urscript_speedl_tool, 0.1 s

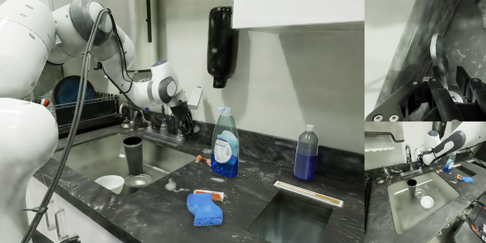R 38 349 1076, 36 89 29, -24 38 -89, 30. Camera 407, 0 27 96, 100 0 0

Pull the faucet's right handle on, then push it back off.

speedl(in_tool([0.002, -0.010, -0.001, 0.00, 0.00, 0.00]), a=5)
rq_move(255)
